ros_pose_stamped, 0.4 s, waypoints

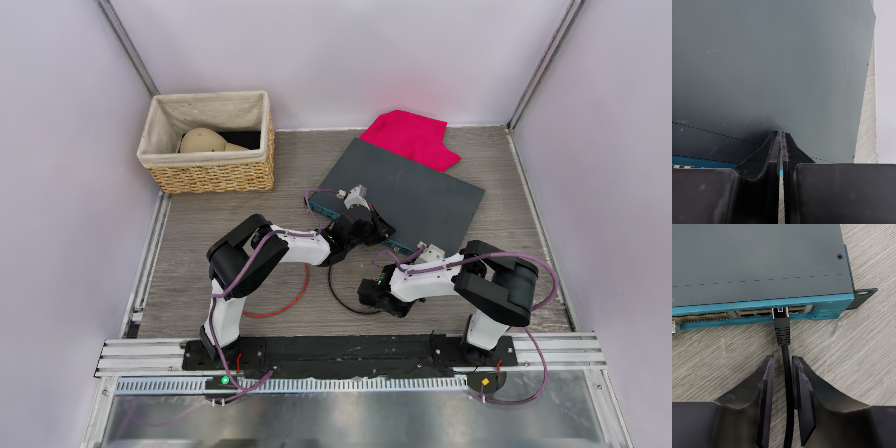R 193 -200 35, 71 -54 -46, -59 -81 3, 13. L 322 -124 58, 64 -63 -45, -11 -65 75, 0. Camera -174 6 951, 50 2 -87, -1 -100 -3
right_pose: {position: {x: 0.1934, y: -0.2004, z: 0.0350}, orientation: {x: 0.814, y: -0.257, z: 0.491, w: 0.176}}
right_gripper: {position: 0.0134}
left_pose: {position: {x: 0.3222, y: -0.1240, z: 0.0577}, orientation: {x: 0.847, y: 0.094, z: 0.330, w: 0.405}}
left_gripper: {position: 0.0000}

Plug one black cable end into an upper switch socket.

right_pose: {position: {x: 0.1954, y: -0.1996, z: 0.0686}, orientation: {x: 0.815, y: -0.267, z: 0.486, w: 0.170}}
right_gripper: {position: 0.0131}
left_pose: {position: {x: 0.3212, y: -0.1230, z: 0.0630}, orientation: {x: 0.852, y: 0.093, z: 0.325, w: 0.399}}
